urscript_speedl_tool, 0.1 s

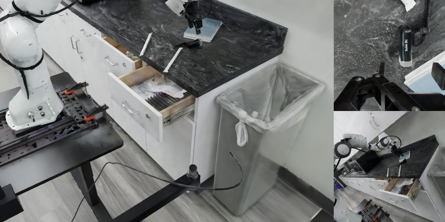R 139 664 1408, 21 97 10, -41 -1 91, 70. Camera 762, 0 65 76, 100 0 0

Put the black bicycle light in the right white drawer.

speedl(in_tool([0.000, -0.005, -0.001, 0.00, 0.00, 0.00]), a=5)
rq_move(51)
